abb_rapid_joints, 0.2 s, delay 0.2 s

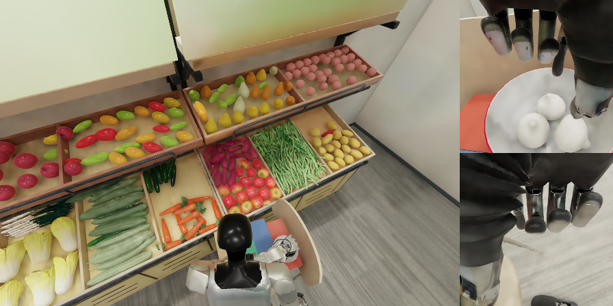R joints 0 -12 -14 47 -4 -1 -5, -48 -278 147, 27 54 -80, -2 83 56, 72, tips -17 -65 142, -16 -158 135, 5 -90 99, 16 -92 90, 31 -99 81. L joints -66 -25 -67 28 86 18 -43, 126 -251 379, -1 1 -100, 51 -86 -2, 44, tips -18 79 138, -18 137 134, -3 95 93, 11 100 86, 25 101 78. Camera -73 7 1411, 63 1 -78, -3 -100 -3
T_ROB_R: MoveAbsJ [0.1,-12.4,-13.9,47.4,-3.9,-1.3,-5.5], vmax, fine, tool0;
T_ROB_R: g_MoveTo 72.0;
T_ROB_R: Set_thumb [-16.7,-65.0,142.1];
T_ROB_R: Set_index [-16.3,-158.0,135.3];
T_ROB_R: Set_middle [4.6,-90.3,98.5];
T_ROB_R: Set_ring [16.3,-92.1,90.1];
T_ROB_R: Set_little [31.3,-98.5,80.6];
T_ROB_L: MoveAbsJ [-66.4,-24.7,-67.5,27.6,85.9,17.9,-43.1], vmax, fine, tool0;
T_ROB_L: g_MoveTo 44.1;
T_ROB_L: Set_thumb [-18.1,78.6,138.3];
T_ROB_L: Set_index [-17.6,136.6,134.2];
T_ROB_L: Set_middle [-2.9,95.3,93.0];
T_ROB_L: Set_ring [11.0,99.6,86.4];
T_ROB_L: Set_little [25.4,100.9,77.9];

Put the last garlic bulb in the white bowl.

T_ROB_L: MoveAbsJ [-62.2,0.2,-65.4,-17.2,86.3,14.6,-64.4], vmax, fine, tool0;
T_ROB_L: g_MoveTo 68.4;
T_ROB_L: Set_thumb [-21.9,69.9,139.1];
T_ROB_L: Set_index [-21.0,146.3,133.9];
